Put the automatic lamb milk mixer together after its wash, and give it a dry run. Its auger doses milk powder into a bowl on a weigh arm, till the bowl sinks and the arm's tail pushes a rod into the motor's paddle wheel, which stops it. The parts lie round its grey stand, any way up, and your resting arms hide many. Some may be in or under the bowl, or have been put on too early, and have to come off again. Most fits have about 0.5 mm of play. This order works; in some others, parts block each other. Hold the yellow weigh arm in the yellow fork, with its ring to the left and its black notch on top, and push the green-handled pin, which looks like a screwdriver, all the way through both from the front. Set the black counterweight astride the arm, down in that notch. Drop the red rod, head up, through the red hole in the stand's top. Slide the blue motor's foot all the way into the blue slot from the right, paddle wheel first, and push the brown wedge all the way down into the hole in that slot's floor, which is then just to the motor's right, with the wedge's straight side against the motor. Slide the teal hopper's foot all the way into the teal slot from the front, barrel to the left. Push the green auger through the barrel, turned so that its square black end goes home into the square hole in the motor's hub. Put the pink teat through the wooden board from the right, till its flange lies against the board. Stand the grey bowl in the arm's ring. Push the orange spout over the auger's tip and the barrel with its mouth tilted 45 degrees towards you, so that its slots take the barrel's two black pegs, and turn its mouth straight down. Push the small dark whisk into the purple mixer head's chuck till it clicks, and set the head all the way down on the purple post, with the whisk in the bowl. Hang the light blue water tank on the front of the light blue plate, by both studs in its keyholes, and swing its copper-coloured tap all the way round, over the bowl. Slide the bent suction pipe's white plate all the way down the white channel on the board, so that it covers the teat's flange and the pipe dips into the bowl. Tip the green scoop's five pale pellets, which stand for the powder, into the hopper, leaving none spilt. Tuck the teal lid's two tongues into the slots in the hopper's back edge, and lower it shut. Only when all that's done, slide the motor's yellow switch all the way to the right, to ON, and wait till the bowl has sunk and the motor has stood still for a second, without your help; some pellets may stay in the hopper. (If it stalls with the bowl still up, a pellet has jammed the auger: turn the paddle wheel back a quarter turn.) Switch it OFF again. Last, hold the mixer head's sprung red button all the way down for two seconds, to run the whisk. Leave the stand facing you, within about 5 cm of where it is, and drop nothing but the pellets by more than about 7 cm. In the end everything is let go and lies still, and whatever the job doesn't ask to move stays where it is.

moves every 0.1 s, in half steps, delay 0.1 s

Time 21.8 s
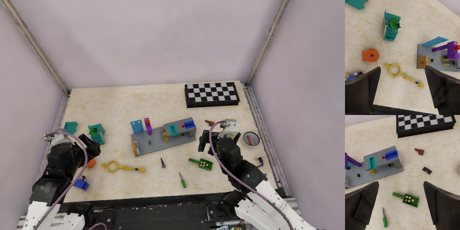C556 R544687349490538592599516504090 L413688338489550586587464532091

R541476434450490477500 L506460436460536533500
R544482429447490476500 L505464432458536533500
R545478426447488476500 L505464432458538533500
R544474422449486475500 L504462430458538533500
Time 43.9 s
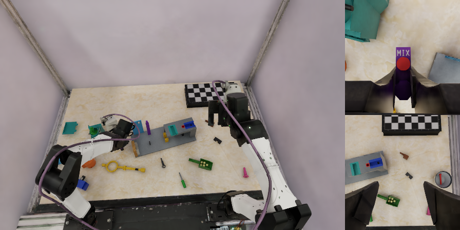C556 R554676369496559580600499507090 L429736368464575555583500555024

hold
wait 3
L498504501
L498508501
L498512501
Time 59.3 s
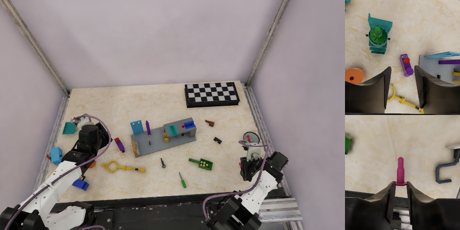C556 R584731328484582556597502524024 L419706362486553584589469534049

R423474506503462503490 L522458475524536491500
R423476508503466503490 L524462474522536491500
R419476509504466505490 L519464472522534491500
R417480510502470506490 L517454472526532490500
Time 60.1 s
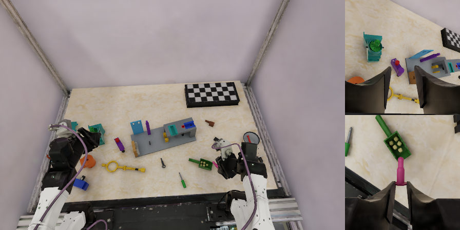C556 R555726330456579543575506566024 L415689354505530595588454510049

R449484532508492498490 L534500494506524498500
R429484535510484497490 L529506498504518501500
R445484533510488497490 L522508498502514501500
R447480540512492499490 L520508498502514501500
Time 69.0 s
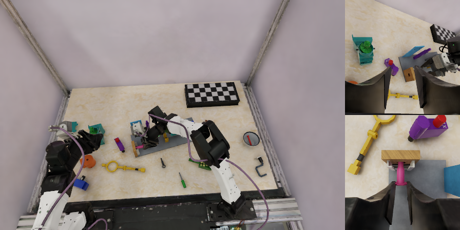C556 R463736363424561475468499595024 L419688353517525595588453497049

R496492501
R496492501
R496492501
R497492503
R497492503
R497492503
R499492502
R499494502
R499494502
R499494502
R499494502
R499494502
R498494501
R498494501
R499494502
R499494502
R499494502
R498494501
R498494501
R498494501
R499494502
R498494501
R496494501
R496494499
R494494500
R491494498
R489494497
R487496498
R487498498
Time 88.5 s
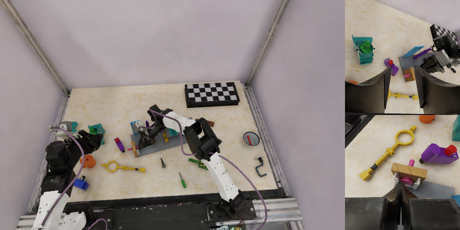C556 R457734358422535448446506584000 L419688353517525595588453497049

R481494508509500502500
R488496510509500502500
R491496511506500500500
R491496511506500500500
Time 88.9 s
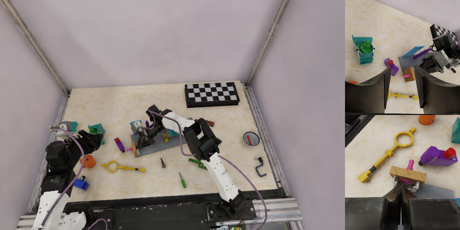C556 R455734358422535448446505584000 L419688353517525595588453497049

R491496511506500500500
R492496509506500500500
R493498506
R494498502
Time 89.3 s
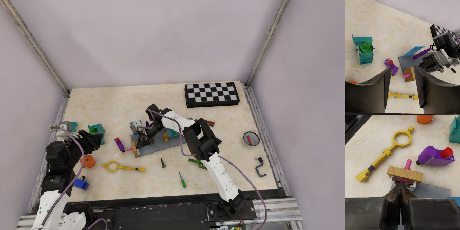C556 R455734359422537449446504584000 L419688353517525595588453497049

R496498499
R496498499
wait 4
R505500503
R515500508
R524500512
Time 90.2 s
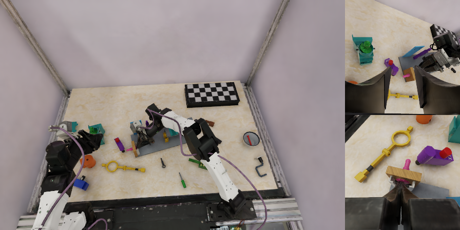C556 R455734359423537449446503584000 L419688353517525595588453497049

R533500513
R535500513
R539502512
R541502513493504498500
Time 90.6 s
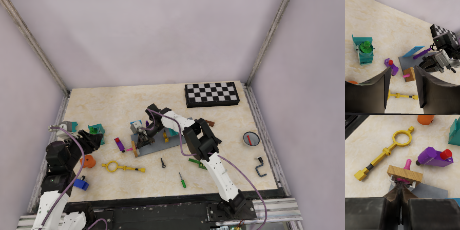C556 R455734359423538448444500583000 L419688353517525595588453497049

R544502514493506498500
R546502514491506496500
R546502509491504496500
R543502504491504496500
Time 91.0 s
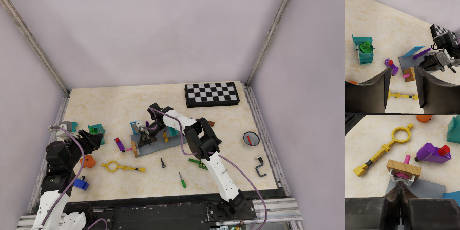C556 R457734361423538449444498583000 L419688353517525595588453497049

R536500502491504496500
R532500501491504496500
R529498500489504497500
R530498497489504497500
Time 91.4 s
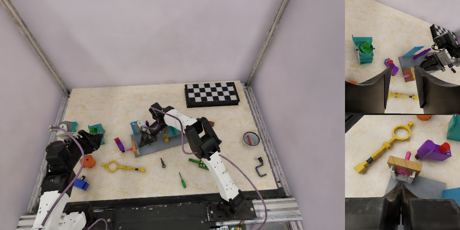C556 R458734362423538449444498583000 L419688353517525595588453497049

R529498500489504497500
R527498498491504496500
R520496496491502498500
R508496491
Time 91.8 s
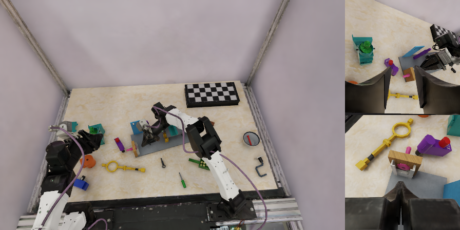C556 R462735363422538450446501584000 L419688353517525595588453497049

R500492492
R496492495
R498494499
R498494501
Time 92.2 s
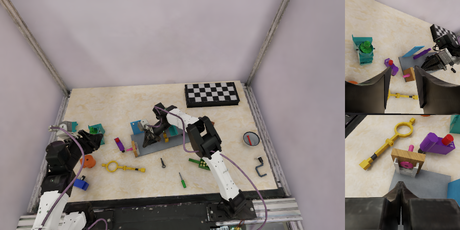C556 R463735362422537449446503584000 L419688353517525595588453497049

R499494502
R499494502
R499494502
R499494502
R499494502
R499494502
R499494502
R499494502
R499496502
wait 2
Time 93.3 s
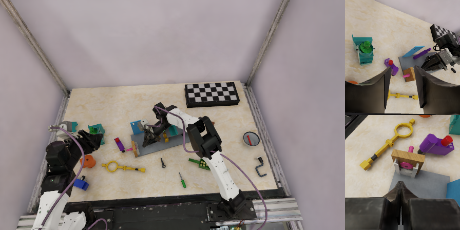C556 R462734362422537449446503584000 L419688353517525595588453497049

hold
hold
R513478500500508500500 L500500500500500500485
R525456499499516502500 L500500500500500500485
R539432499497526503500 L500500500500500500490
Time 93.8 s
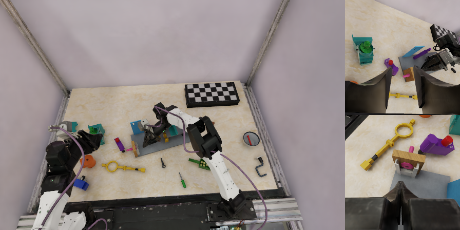C556 R463733361422537449446504584000 L419688353517525595588453497040

R541414511500534506500
R530430523500530506500
R530438523499532504500 L529506492488500501500
R531450520495532504500 L558512485478502502500
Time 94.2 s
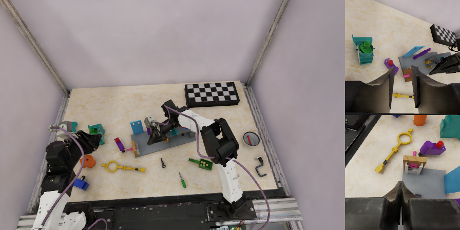C556 R471719360415534460458502591000 L419688353516526595588453498034

R538460510490534501500 L577516479470502503500
R542448517492538500500 L575520478466496504500
R542440523496540501500 L562532478462488505500
R543446525496542501500 L558538477460484505500
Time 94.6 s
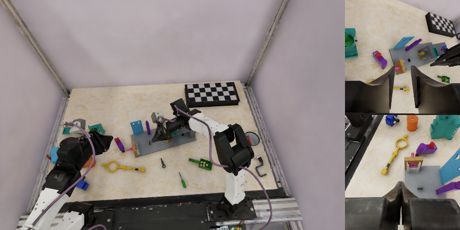C556 R477710358409531471471505596000 L433688350523535591589454495034

R545452526496544499500 L557538475460484507500
R546460528494546500500 L555532475462484507500
R544466529493546498500 L555530475467484508500
R546468528493546498500 L557532475467484508500
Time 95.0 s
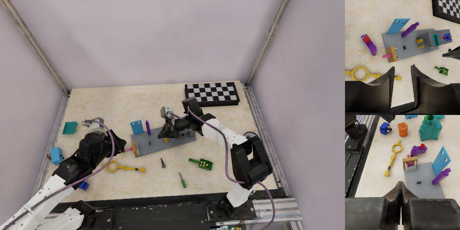C556 R485699358405528486487506599000 L447693347522553582590457504034

R546468530493546498500 L561530472467486508500
R547472532491546498500 L559528474469486507500
R549478533491548498500 L561530474469488507500
R551482533491548498500 L561532472467488510500
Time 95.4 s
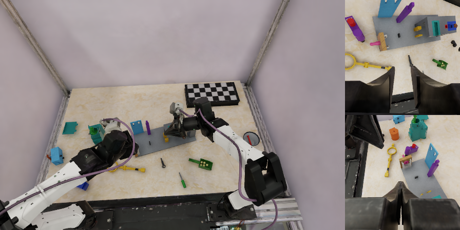C556 R493691358404527502505508600000 L460697344519565573591460511034

R551486531492548500500 L560532470467490510500
R551486533492550500500 L562534469467490510500
R552488535490550501500 L559536466467492510500
R552490537490548501500 L557536467467492510500
